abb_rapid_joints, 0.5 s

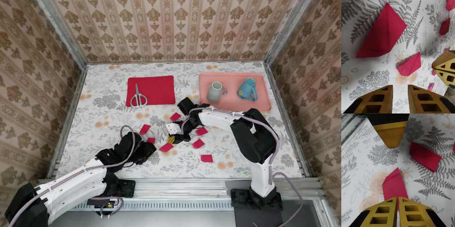R joints 41 119 76 -33 -47 -70, 218 66 44, -39 64 -66, 87 49 -3, 0. L joints -41 44 12 -16 9 -80, 164 143 45, 41 -53 -74, 47 -57 67, 14. Camera -93 20 851, 49 6 -87, 8 -100 -2
T_ROB_R: MoveAbsJ [41.0,118.9,76.0,-33.1,-47.4,-69.5], vmax, fine, tool0;
T_ROB_R: g_MoveTo 0.0;
T_ROB_L: MoveAbsJ [-40.8,44.4,12.2,-15.9,8.8,-80.0], vmax, fine, tool0;
T_ROB_L: g_MoveTo 14.2;

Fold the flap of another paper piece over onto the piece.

T_ROB_R: MoveAbsJ [41.4,120.0,74.8,-30.1,-47.1,-69.4], vmax, fine, tool0;
T_ROB_L: MoveAbsJ [-42.4,53.4,11.1,-5.8,6.3,-82.2], vmax, fine, tool0;
T_ROB_L: g_MoveTo 14.9;
